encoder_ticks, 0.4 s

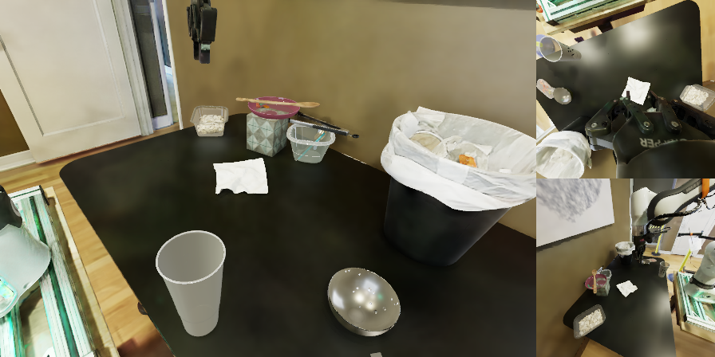R joints -2 -12 15 -131 1 114 26, 445 101 370, -8 -4 -100, 25 97 -6, 44. Camera 127 -486 497, 56 62 -56, 76 -65 5
2028,1910,2214,562,2061,3346,2341,44

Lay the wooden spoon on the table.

2024,2027,2225,652,2061,3401,2422,44
